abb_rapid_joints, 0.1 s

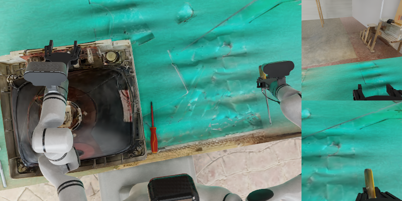R joints 14 63 -116 -83 -116 -55 195, 360 -464 86, 33 -10 -94, -2 -99 10, 21. L joints -52 -109 53 112 162 107 -178, 520 226 373, 81 -13 -57, -16 -99 -1, 62. Camera 253 97 1449, 7 -9 -99, -15 -99 8
T_ROB_R: MoveAbsJ [13.7,62.9,-116.2,-83.5,-116.0,-55.4,195.1], vmax, fine, tool0;
T_ROB_R: g_MoveTo 20.8;
T_ROB_L: MoveAbsJ [-52.5,-109.1,52.8,112.4,161.7,107.1,-178.1], vmax, fine, tool0;
T_ROB_L: g_MoveTo 62.0;

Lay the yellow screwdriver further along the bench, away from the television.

T_ROB_R: MoveAbsJ [13.0,62.1,-114.7,-76.4,-109.9,-52.8,184.5], vmax, fine, tool0;
T_ROB_R: g_MoveTo 0.0;
